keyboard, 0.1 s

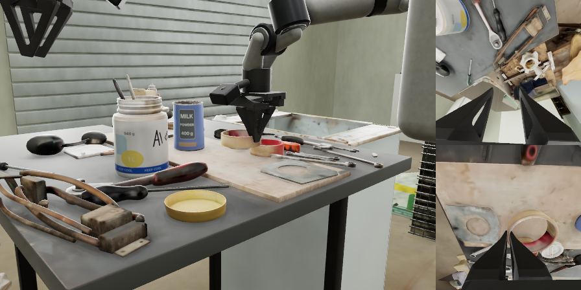R 76 151 751, 0 100 -1, -69 1 72, 4. L -244 -16 519, -18 98 -3, 15 0 -99, 48. Camera 221, 0 22 98, 100 0 0

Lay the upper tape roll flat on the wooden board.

R> a3 f8 s4 x4
